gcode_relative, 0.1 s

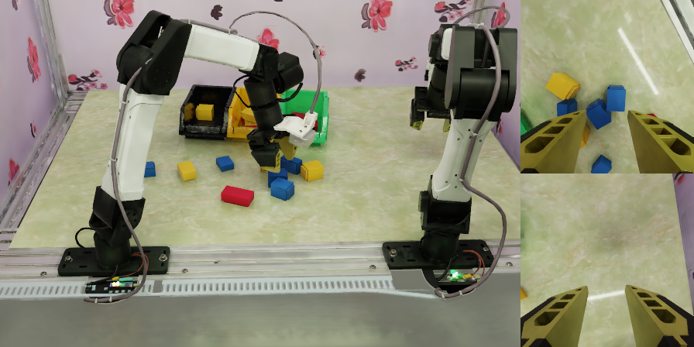R 291 -355 121, 37 -6 -93, -17 -98 0, 48. L 224 -20 76, -14 -27 -95, -83 55 -4, 52. Camera -835 50 748, 83 -2 -55, -2 -100 0

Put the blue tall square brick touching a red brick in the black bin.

T1 G91 G1 X0.0 Y0.0 Z0.0 A0.0 B0.0 C0.0 S48.2
T2 G91 G1 X-0.6 Y0.2 Z-0.5 A-0.1 B0.2 C-0.1 S52.7
